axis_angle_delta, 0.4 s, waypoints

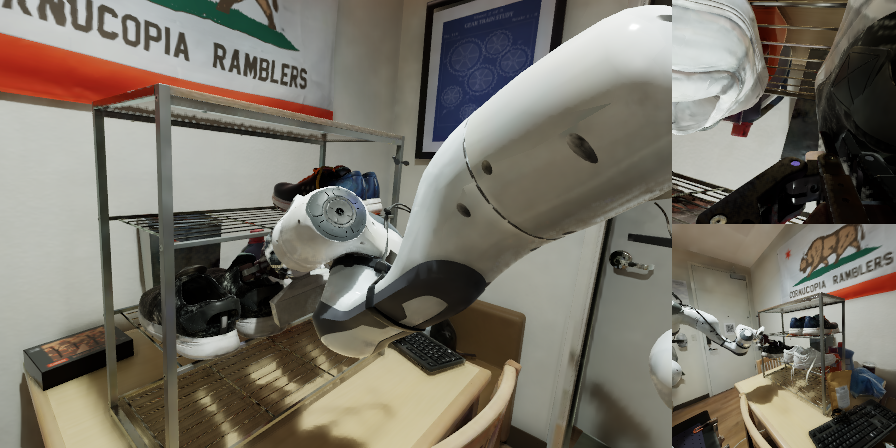R 703 75 328, 80 -36 -48, 29 93 -21, 8. Camera 191 497 541, 62 -77 -16, -77 -63 6

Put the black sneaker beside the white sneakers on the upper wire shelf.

position: -10.3 0.0 3.7; rotation: -0.86 0.49 -0.17 5.7; gripper: 0.0
